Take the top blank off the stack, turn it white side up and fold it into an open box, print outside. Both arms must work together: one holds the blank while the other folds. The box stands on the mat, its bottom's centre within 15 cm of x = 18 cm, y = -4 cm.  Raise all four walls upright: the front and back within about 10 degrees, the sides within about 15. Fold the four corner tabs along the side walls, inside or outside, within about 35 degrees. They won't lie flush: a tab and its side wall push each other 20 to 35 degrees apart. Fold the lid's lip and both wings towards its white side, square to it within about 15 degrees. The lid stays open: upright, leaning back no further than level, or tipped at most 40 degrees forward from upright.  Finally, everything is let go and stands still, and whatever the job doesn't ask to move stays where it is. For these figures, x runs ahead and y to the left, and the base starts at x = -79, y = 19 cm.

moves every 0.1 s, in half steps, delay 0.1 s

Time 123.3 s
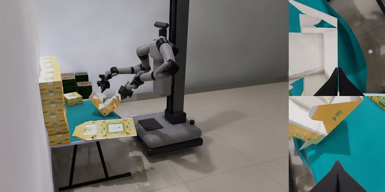C520 R417681758492551415400500509000e508646827 L459680714459583539587548491001e542601645

R509510499494502500500 L493494502
R511512500494502500500 L497496503
R509512499494502500500
R504508500
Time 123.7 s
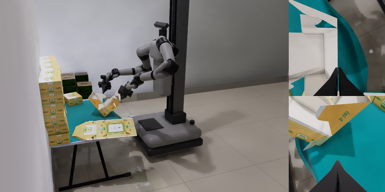C520 R419683757492548413400499509000e510647826 L458679713458582538587549491001e542600645

R500506500
hold
hold
hold
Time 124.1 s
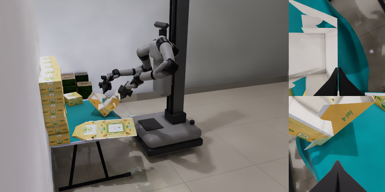C520 R420683757492548412400500509000e511648826 L458679714458582539587549491001e541600645

hold
hold
hold
hold
L499524497502500484499
